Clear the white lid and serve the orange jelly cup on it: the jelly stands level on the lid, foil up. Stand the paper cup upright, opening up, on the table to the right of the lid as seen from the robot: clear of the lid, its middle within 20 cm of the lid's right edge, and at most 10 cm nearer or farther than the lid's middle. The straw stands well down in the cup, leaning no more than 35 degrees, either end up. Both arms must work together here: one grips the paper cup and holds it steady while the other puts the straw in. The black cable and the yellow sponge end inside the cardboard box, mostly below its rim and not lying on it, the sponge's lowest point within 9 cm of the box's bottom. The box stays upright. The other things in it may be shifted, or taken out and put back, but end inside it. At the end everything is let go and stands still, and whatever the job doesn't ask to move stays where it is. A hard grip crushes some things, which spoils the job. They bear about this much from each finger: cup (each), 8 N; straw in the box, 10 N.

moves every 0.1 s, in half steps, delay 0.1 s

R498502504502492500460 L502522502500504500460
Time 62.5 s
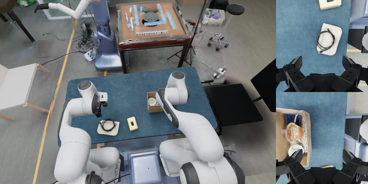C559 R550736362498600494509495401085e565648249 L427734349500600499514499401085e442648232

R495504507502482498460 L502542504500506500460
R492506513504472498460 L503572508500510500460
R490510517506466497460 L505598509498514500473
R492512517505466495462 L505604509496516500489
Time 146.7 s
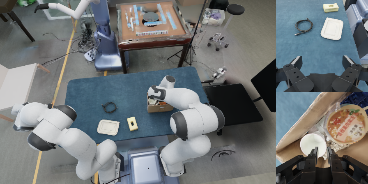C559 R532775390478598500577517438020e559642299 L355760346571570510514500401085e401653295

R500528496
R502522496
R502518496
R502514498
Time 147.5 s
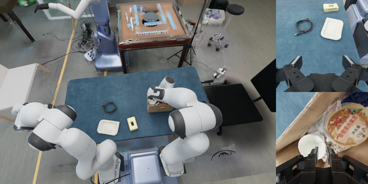C559 R532778390478598500577517438020e558642301 L355760346571570510514500401085e401653295

R502506498
hold
hold
hold
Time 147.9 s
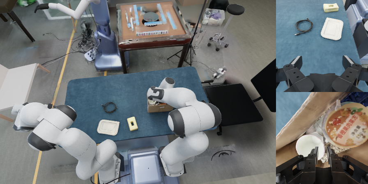C559 R533779389479598500577517439020e558642302 L355760346571570510514500401085e401653295

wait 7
R498500500
R498504500
R498510500
R498516500
R498522500
R498528498
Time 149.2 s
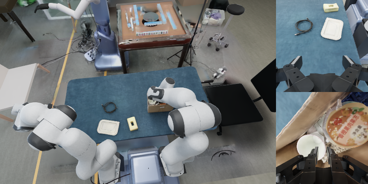C559 R532779390477597500577518439020e557642302 L355760346571570510514500401085e401653295

R500526498
R500526498
R500526498
R498524500
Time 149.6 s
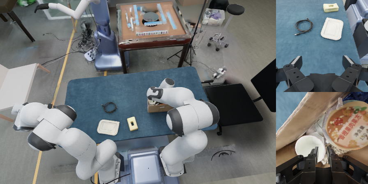C559 R532782389478597500577518439020e556643304 L355760346571570510514500401085e401653295

R498524500
R498522500
R498520500
R498516500
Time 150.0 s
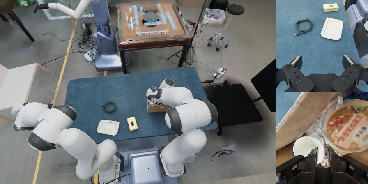C559 R532784389478597500577518439020e555643305 L355760346571570510514500401085e401653295

R496512500
R496510502
R496510502
R498508502
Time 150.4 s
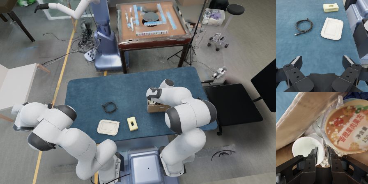C559 R531784389478598500577518439020e554643306 L355760346571570510514500401085e401653295

R500508502
R502504502
R502502500
hold
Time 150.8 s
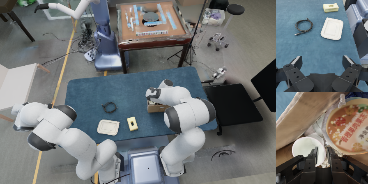C559 R531785389479598500577517439020e554644307 L355760346571570510514500401085e401653295

hold
hold
hold
hold
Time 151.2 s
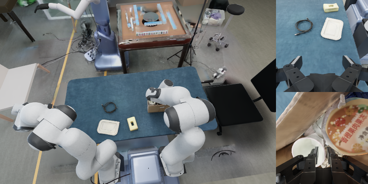C559 R531785389479598500577517439020e554644307 L355760346571570510514500401085e401653295

hold
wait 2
R498500498500500500493
R498500498500500500493
R498502498500502500494
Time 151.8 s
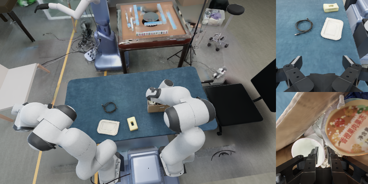C559 R531785389479598500577517439013e554644307 L355760346571570510514500401085e401653295

hold
hold
hold
hold
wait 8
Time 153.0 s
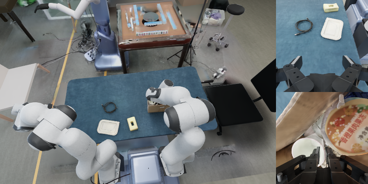C559 R531786389479598500576517438013e554644307 L355760346571570510514500401085e401653295

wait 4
R502502496498498500500
R502502496496498498500
R502502496
R502502496
R502502496
R502502496
R502500496496498498494
R502500498496498498494
R502498500498498498494
hold
R502498502
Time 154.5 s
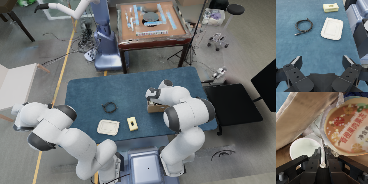C559 R532786388480598499577515438007e554644307 L355760346571570510514500401085e401653295

R502498504
R502498504
R502498504
R502498504
R502498504
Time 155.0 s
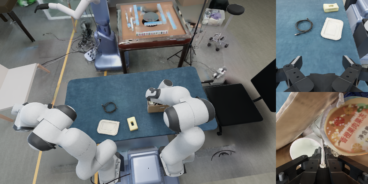C559 R532786388480598498577515438007e554644307 L355760346571570510514500401085e401653295

R500498504
hold
hold
hold
hold
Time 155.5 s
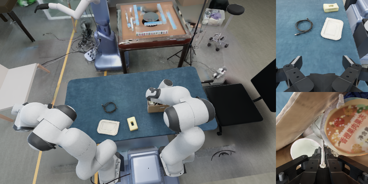C559 R532786389480598498577515438007e554644307 L355760346571570510514500401085e401653295

hold
R500498500
R502496500
R502494500
R504490500
R504488498
R502484496
